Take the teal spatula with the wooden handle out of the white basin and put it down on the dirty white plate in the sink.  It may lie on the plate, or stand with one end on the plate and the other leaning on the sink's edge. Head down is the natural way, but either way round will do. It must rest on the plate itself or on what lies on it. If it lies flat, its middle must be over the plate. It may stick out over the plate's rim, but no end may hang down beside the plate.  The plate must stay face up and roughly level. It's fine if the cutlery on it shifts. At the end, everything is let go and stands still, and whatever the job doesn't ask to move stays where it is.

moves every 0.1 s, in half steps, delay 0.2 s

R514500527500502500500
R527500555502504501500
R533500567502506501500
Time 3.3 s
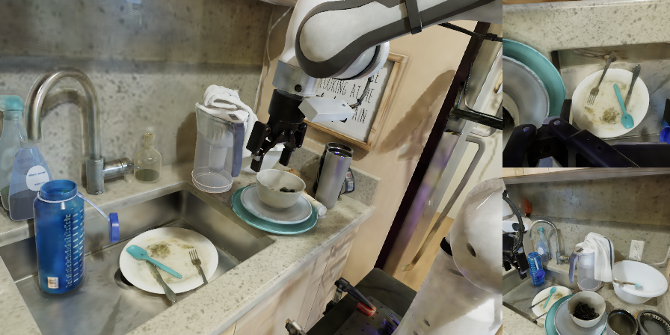C524 R520574402492600502428496431088e612473326

R540498584504506501494
R542498592504506501494
R542496598506504498495
R543496602506504498500
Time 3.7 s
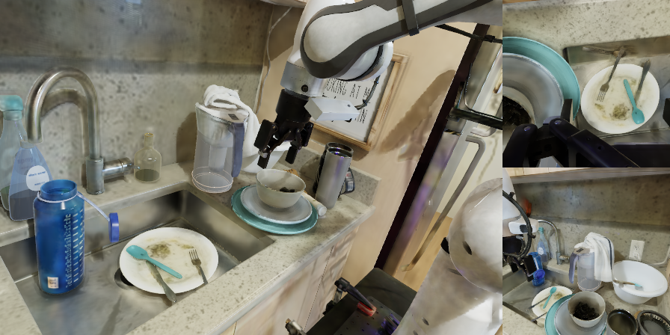C524 R526575411491600503425495434082e611472328

R542496604506504498500
R542496604504504499500
R542498604504504499493
R545498606504506499493
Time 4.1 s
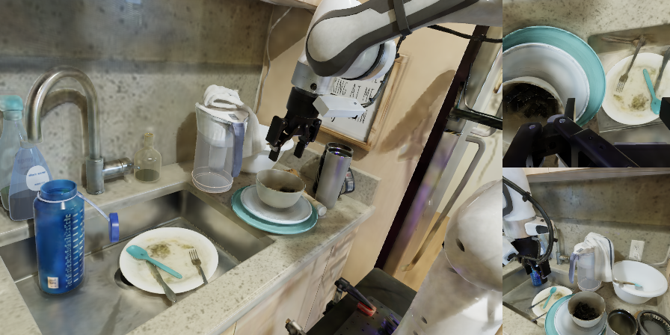C524 R532575424491599505423496437082e609471331

R545498606506506498494
R543498606506506498500
R541498607506504498500
R541498607506504498500
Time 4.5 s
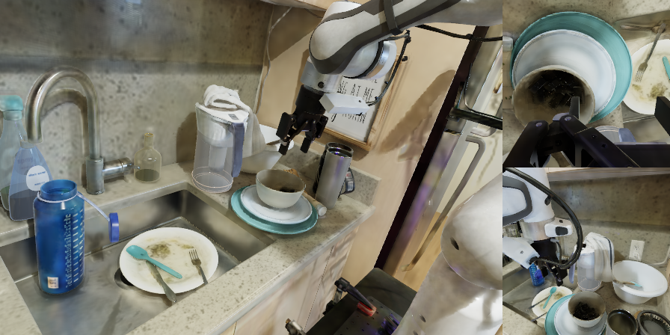C524 R539575437490599508420497440075e605471336

R537500610506504498494
R534500611504504499494
R529502610504506499495
R522502613504506499500
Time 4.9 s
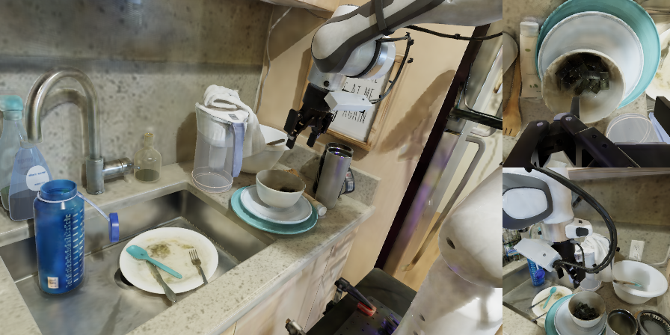C524 R545574451490599511418498443068e601470343

R516504614504506499500
R510504616502506501500
R504506618
R499506620502504501500
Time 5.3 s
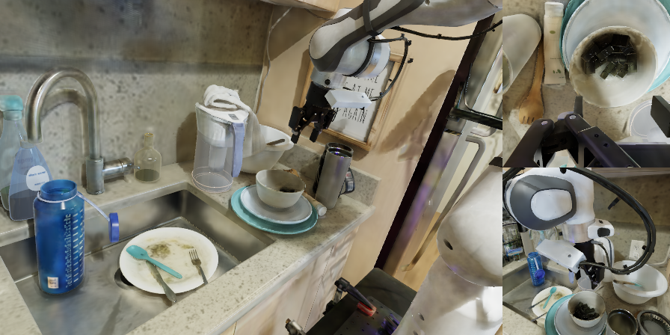C524 R549575465492599513415500447068e595471351

R494508619502506501500
R485508617502506501494
R477510618502504501494
R473510617502504499495
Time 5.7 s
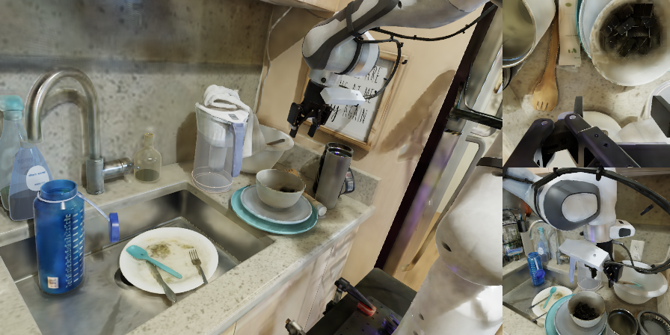C524 R549576478491599515414500449068e589473360

R466512615502504499500
R462512608
R462512595500502500500
R465508577
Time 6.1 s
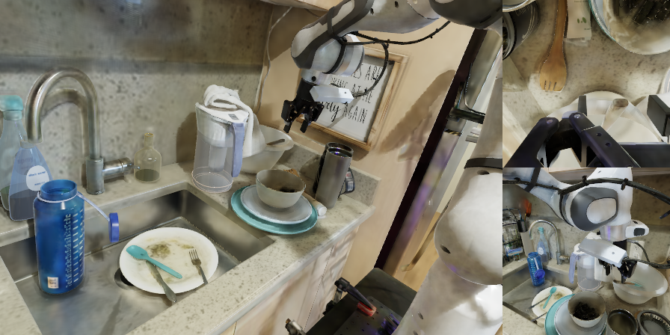C524 R545577494492598518412501452062e581479372

R467506564498502501500
R472504552
R473502544
R477502536
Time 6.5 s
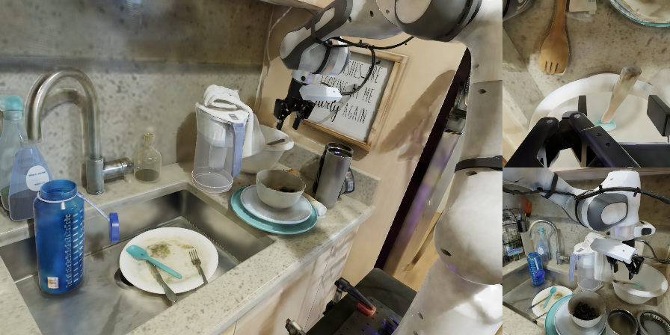C524 R540579504492598519412502453062e576484379

R480500529
R480500525
R482500522497504503500
R482500522497504503500
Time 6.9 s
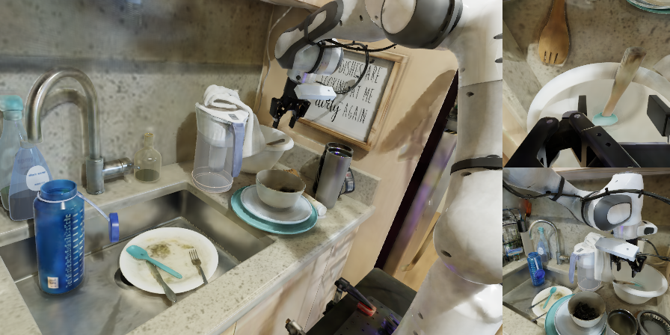C524 R538579508493598519412503453062e574487383

R483502520497504503500
R486500515495502504500
R488500510495502504500
R492498507495502504500
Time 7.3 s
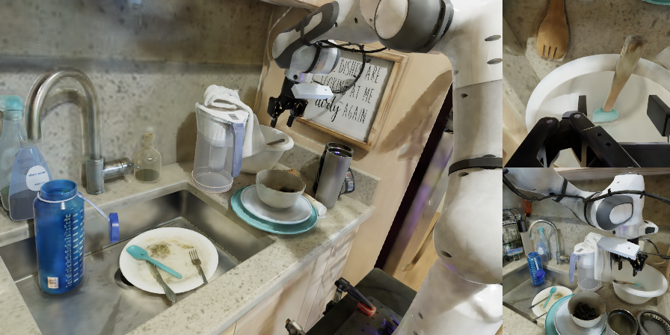C524 R537580510493598520411503454062e573488385

R493498504
R493498504
R492498502
R495498504
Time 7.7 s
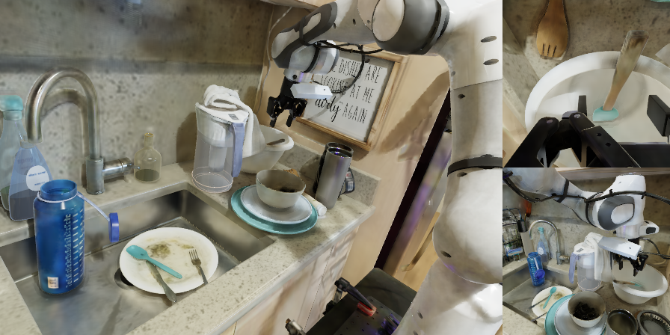C524 R536580511492598519411502454062e573489386

R497500503
hold
hold
hold
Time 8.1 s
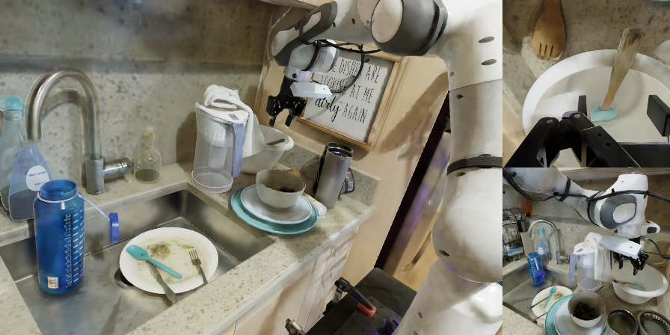C524 R536579511491598517411500454062e573490387

hold
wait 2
R488518514494502495500
R472538531488502493500
R467546541487502491500
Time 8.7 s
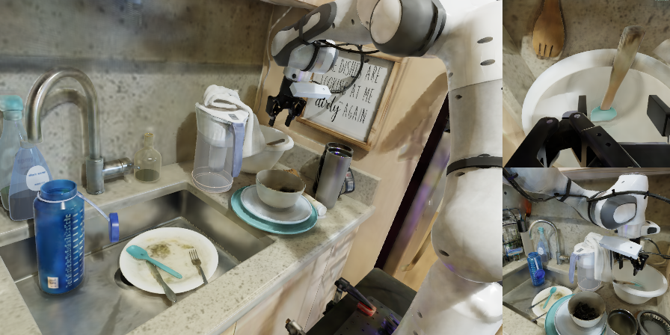C524 R536580511491598517411500455062e572491388

R462566553486502489494
R462578560486504489494
R465576557487504491495
R470582553489502493500
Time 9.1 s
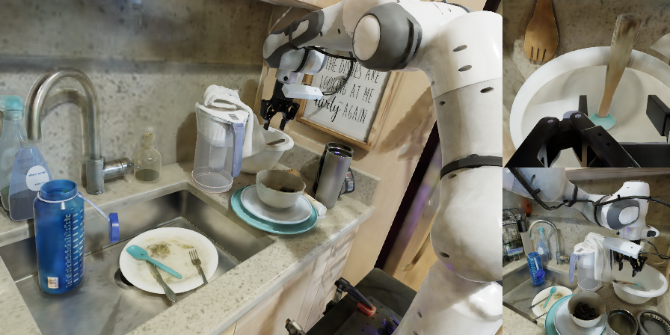C524 R531587514496600508410500456056e568501395

R477586547492502494500
R484578536
R488568529
R491548519
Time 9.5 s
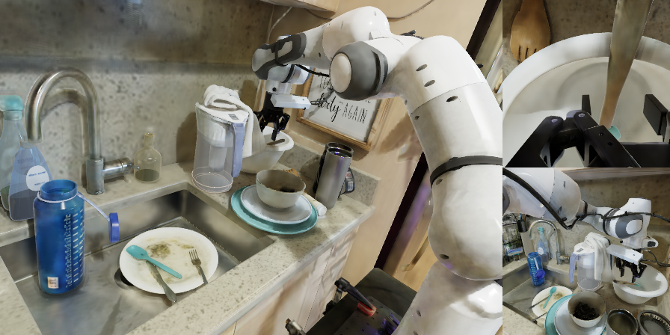C524 R528598519499600503410500457056e565513403

R492530515
R493516512
R493510511
R495508510
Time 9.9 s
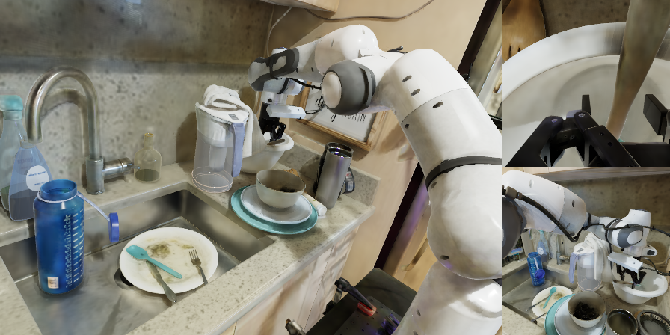C524 R527607520500600501410500457056e564520407

R495508510
R495506510504500501460
R495504510504500501460
R495502510504500501460
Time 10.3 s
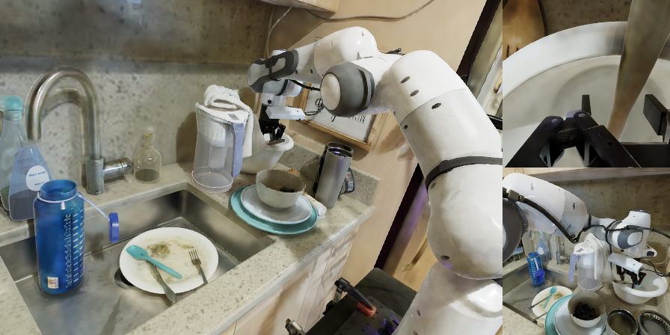C524 R527608520500600501410500457054e564521407

R495502510505500503460
R495502510504500501468
R496502507504500501478
R497502505504500501483
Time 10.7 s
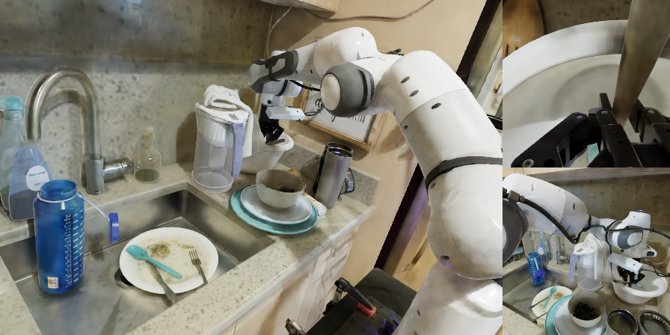C524 R527608521499600502410500457017e564521407

R499502504502500499483
R500502500500500500483
hold
hold
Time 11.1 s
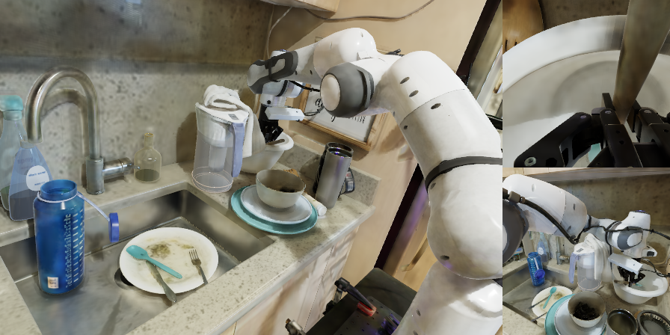C524 R526608522499600503410500457017e564520407

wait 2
R501470496502500499490
R502440493504500501490
R510400478512500505490
R518364461519500509490
R530346434524500511490
R532382426517498507490
R543390408517496507490
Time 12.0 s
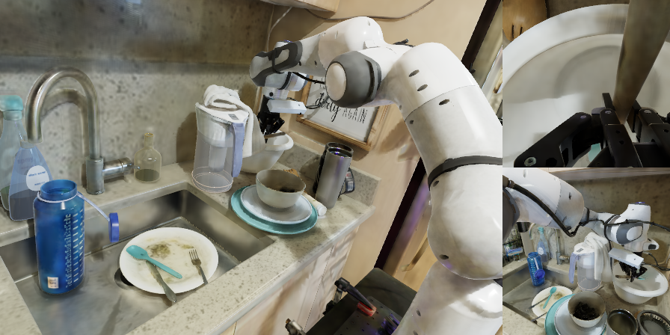C524 R525595524494599513409500458017e566511402

R540432419511494503490
R537462435506494498490
R529484450503494495490
R523494466501494496490
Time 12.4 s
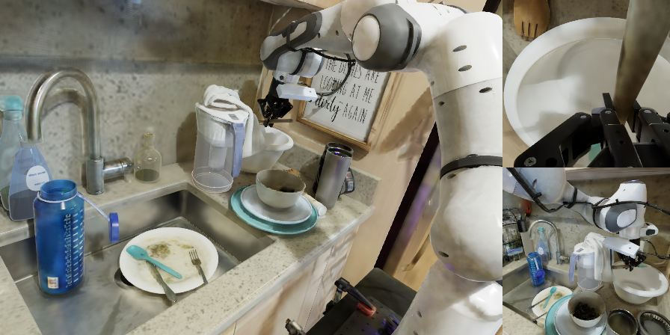C524 R528581517489597521409498459017e569496392

R520496477501494496490
R518494482501494496490
R515490487501496496490
R510488491
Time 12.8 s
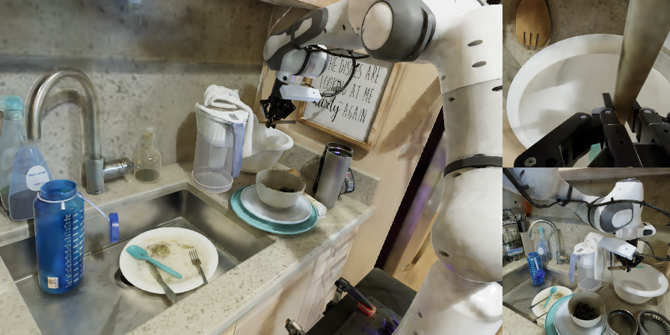C524 R530582514490597521409499458017e571492389

R505490494
R501496498
hold
R499504502
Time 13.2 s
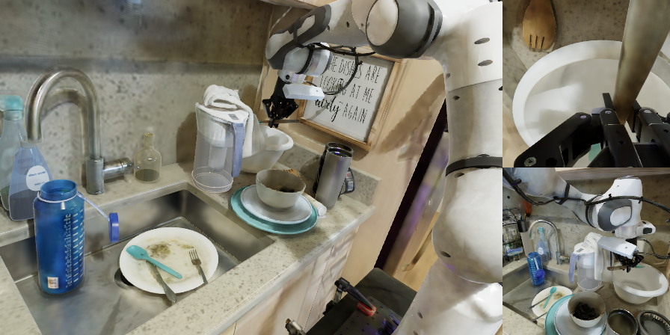C524 R531580513490597521410500457017e571491387

R499504504
R497502505
R497502505
R497502505
R497502505
R497502505
R497502505
R497502505
R497502505
R497500505
R499500504
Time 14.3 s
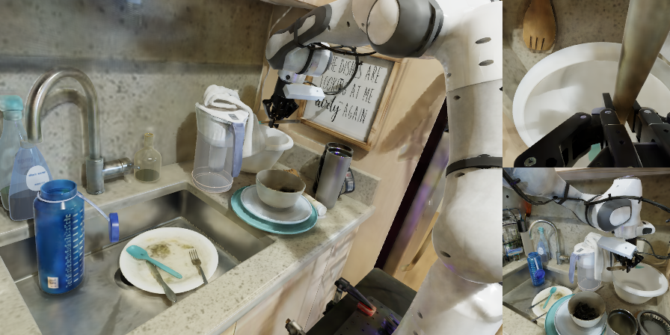C524 R531581512491597521410500457017e571491387

hold
hold
hold
hold
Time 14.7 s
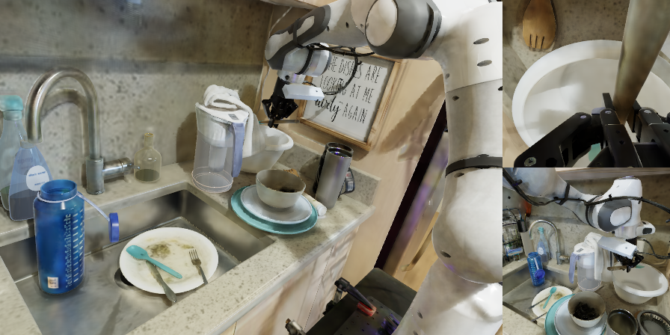C524 R531581513491597521410501457017e571491387

hold
R512500471502506501490
R525500444507512504490
R532500426510516505490
R537498401512518507490
R539494382512520507490
R542492370515520508490
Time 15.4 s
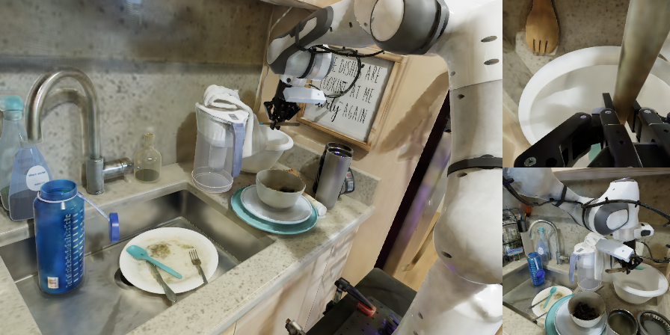C524 R534582510491596525407502462017e573487383

R533494390511514507490
R532496386511514507490
R534496385511516509490
R534498379513518509490
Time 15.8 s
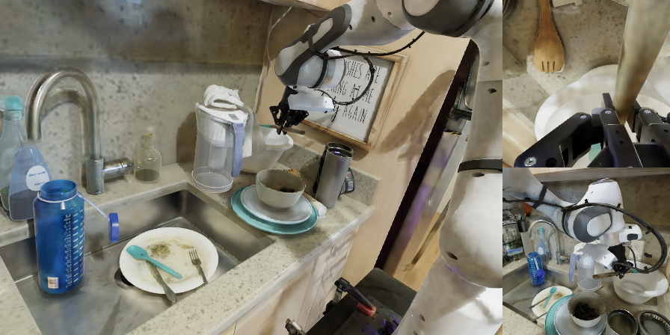C524 R538582498493595532404502471017e578480372

R524498394511512509490
R518498388509512510490
R515496385511514509490
R513498377511516509490
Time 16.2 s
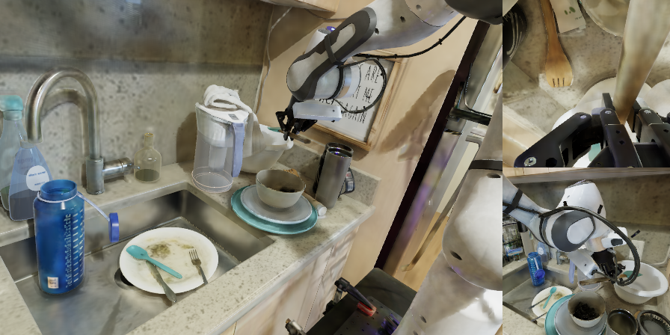C524 R543582487495593537402503478017e585475363

R508498395509512510490
R498498390507510510490
R491498388509512510490
R488500378511514507490
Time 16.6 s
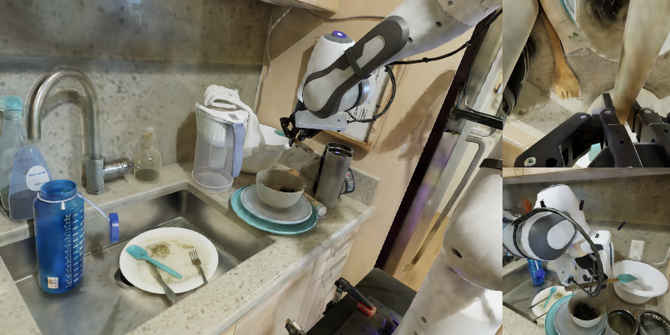C524 R546583475497591542401503486017e592472355

R490498398509510508490
R488500397507508508490
R485500396507510508490
R478502387506512506490
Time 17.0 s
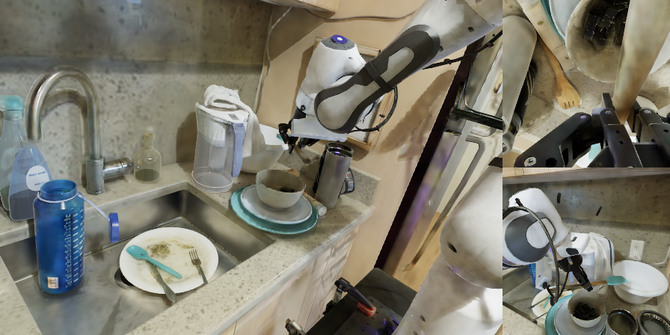C524 R544584463499589546400503493017e597471348

R484502407506508505490
R482502405503508503490
R480504406504510501490
R473506397504510501490
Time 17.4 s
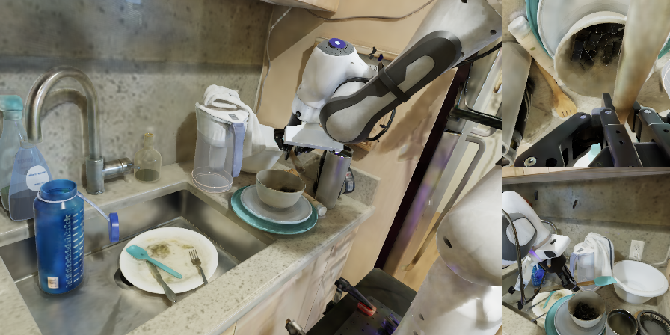C524 R539585452499588548400500498017e600470342

R480504414504508501490
R476504415502508501490
R474506414502508499490
R465508406502508499490
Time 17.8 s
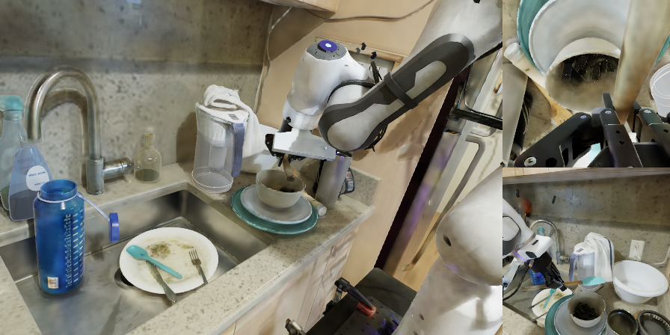C524 R534586442501587549400500502017e600470337

R471508419502506499490
R469508418500508500490
R468510414500508500490
R460512403500510500490
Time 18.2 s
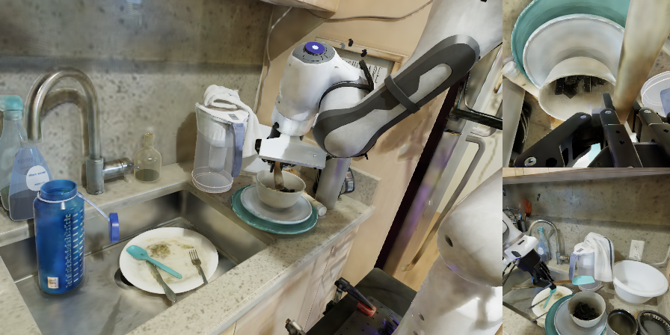C524 R528587432503587549400500506017e600470334

R471510419500508500490
R471510417498508501490
R471510417498508501490
R461512407498510501490
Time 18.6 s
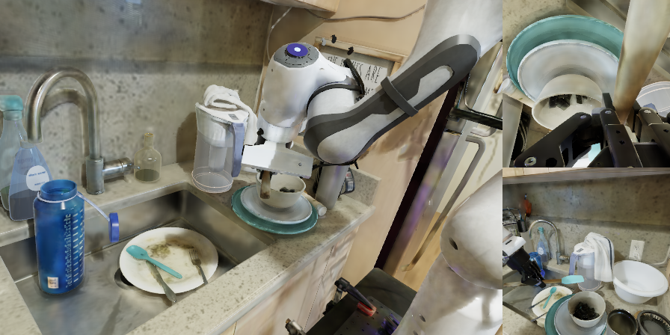C524 R521589423505587549400500510017e599470333

R471510423500508500490
R465512425500508500490
R461516426498510501490
R452520418498510501490
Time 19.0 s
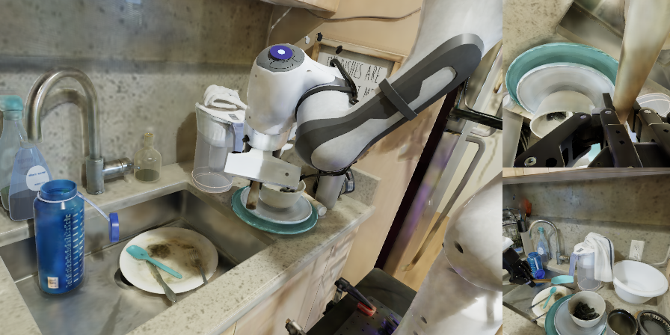C524 R515590412506587550401500513017e598470331

R461518432498508499490
R455528434498508499490
R452534437497510497490
R442542432497510497490
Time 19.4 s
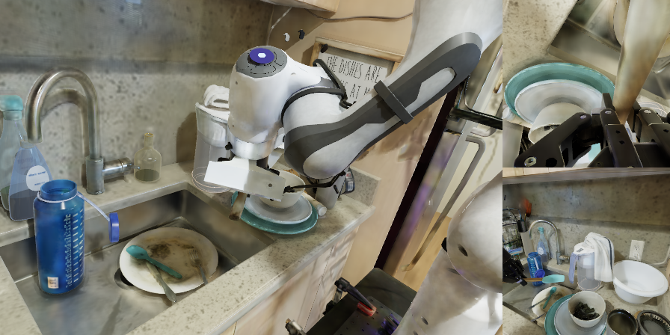C524 R508592404507586550401499516017e594470332

R454538445495508497490
R448548459495508497490
R446558473498508499490
R435568478499508498490
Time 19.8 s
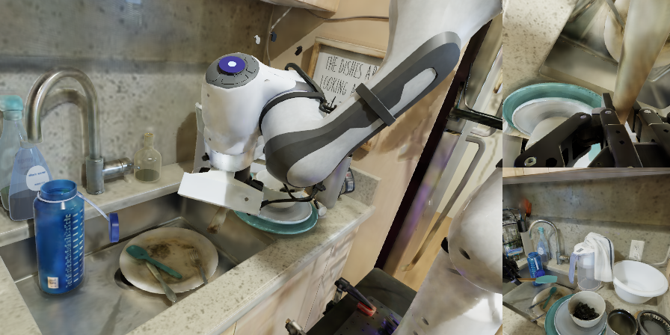C524 R501596396509587549402499520017e587471337

R451558482
R451564498
R454568514
R451574525
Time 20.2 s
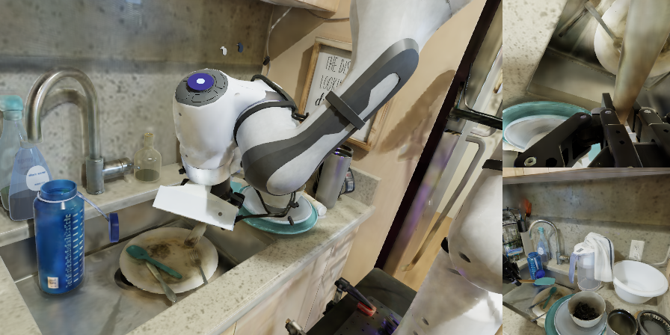C524 R493604395511587548403499524017e577473345

R463562522
R465566529
R465568536
R461572543
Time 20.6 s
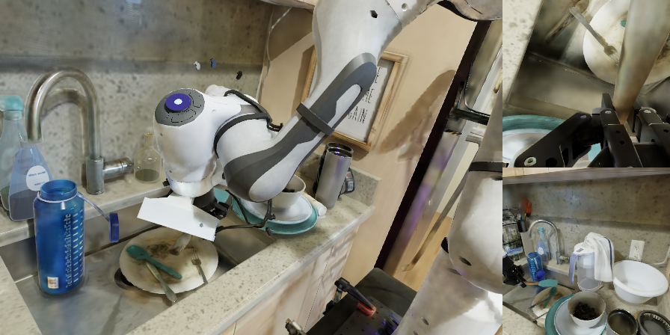C524 R487612399511587548403499524017e568477355

R470560532
R468566531
R465570529
R460576533
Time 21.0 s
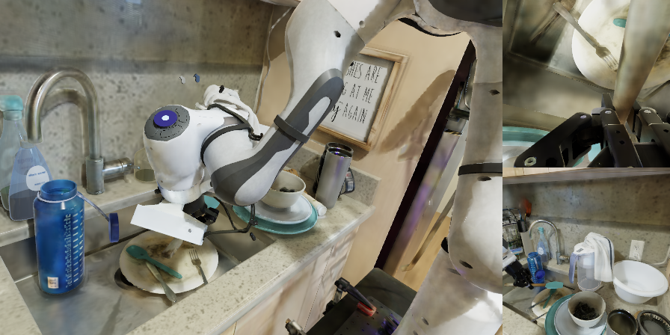C524 R482621406512587548403500525017e560483363

R467562522
R465570517
R465576515
R461586516
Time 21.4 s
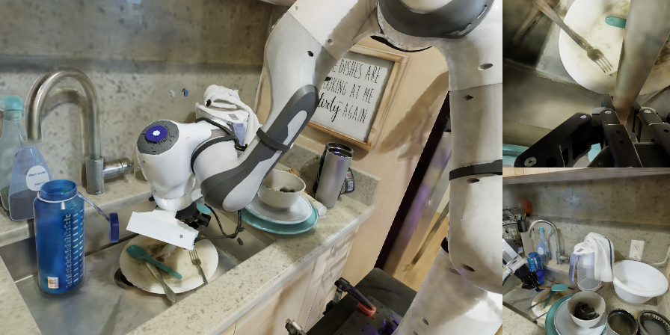C524 R479630412513587548403500525017e553490369

R467570508
R466578506
R466578504
R466576504
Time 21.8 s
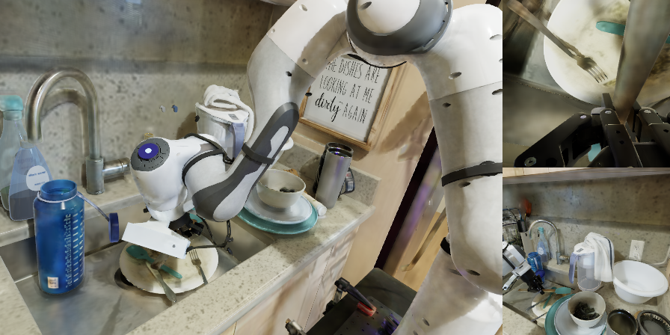C524 R475640416514586549403501525017e547497374

R469572501
R475552495
R477544494
R479536492
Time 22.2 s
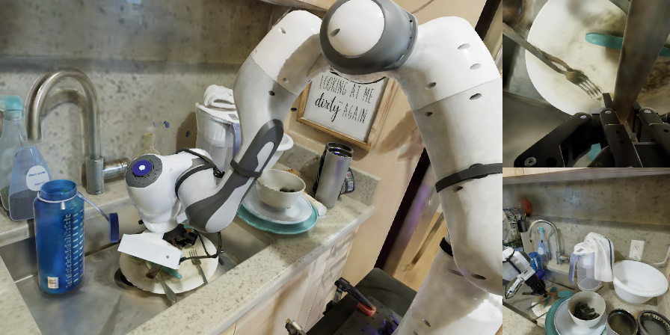C524 R472650419514586548403501525017e542505377

R481532491
R483530491
R484528490
R486526488
